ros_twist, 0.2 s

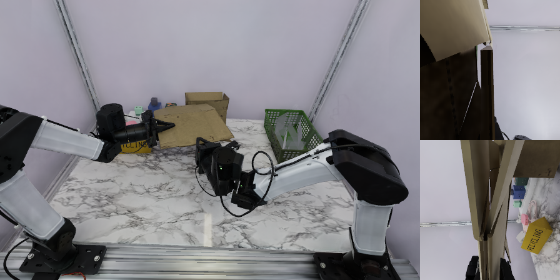R 278 49 224, 93 38 0, -1 3 -100, 12. L 348 150 229, 44 -90 -4, 4 -2 100, 2. Camera -207 31 640, 77 -2 -64, 1 -100 5

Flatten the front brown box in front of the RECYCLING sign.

right_twist: {linear: {x: 0.001, y: 0.000, z: 0.012}, angular: {x: 0.01, y: 0.00, z: -0.03}}
right_gripper: {position: 0.000}
left_twist: {linear: {x: 0.000, y: 0.000, z: 0.001}, angular: {x: 0.00, y: -0.02, z: 0.00}}
left_gripper: {position: 0.000}
